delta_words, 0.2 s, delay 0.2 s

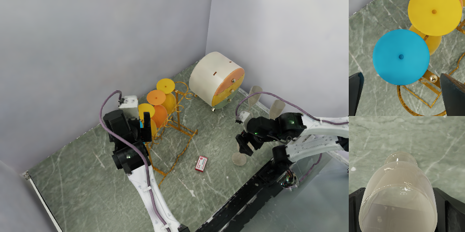R 300 995 538, -46 81 36, 62 0 79, 70. L -152 778 481, -8 51 85, 100 3 7, 86. Camera 1153, 0 82 57, 100 0 0

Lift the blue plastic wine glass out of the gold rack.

R right 3 down 3 near 1 tipright 1 close 15 L right 0 tipaway 0 open 1
